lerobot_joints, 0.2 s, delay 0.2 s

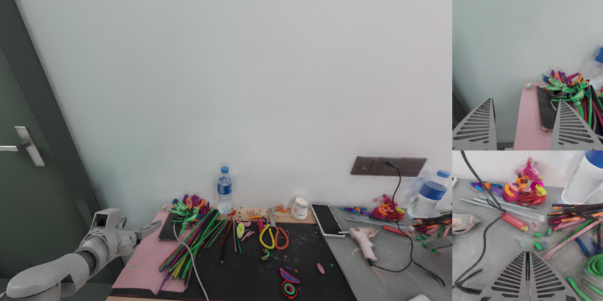R joints -62 -70 25 -78 20 -61 54, 440 -671 53, 42 2 -91, 6 -100 1, 3. L joints 82 11 -22 -145 -16 53 -13, 500 320 96, 88 -8 -47, -9 -100 0, 119. Base. Camera 42 27 615, 89 0 -46, 0 -100 0
{"right_j1.pos": -61.9, "right_j2.pos": -70.0, "right_j3.pos": 24.8, "right_j4.pos": -78.0, "right_j5.pos": 20.0, "right_j6.pos": -61.4, "right_j7.pos": 54.4, "right_grip.pos": 3, "left_j1.pos": 82.0, "left_j2.pos": 11.2, "left_j3.pos": -21.9, "left_j4.pos": -144.6, "left_j5.pos": -15.9, "left_j6.pos": 53.0, "left_j7.pos": -13.0, "left_grip.pos": 99, "forward.pos": 0.0, "left.pos": 0.0, "turn_left.pos": 0.0}

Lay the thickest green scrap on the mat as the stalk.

{"right_j1.pos": -64.5, "right_j2.pos": -71.7, "right_j3.pos": 28.3, "right_j4.pos": -79.7, "right_j5.pos": 20.0, "right_j6.pos": -63.5, "right_j7.pos": 56.2, "right_grip.pos": 1, "left_j1.pos": 82.0, "left_j2.pos": 11.2, "left_j3.pos": -21.9, "left_j4.pos": -144.6, "left_j5.pos": -15.9, "left_j6.pos": 53.0, "left_j7.pos": -13.0, "left_grip.pos": 99, "forward.pos": -0.3, "left.pos": 0.1, "turn_left.pos": 0.0}
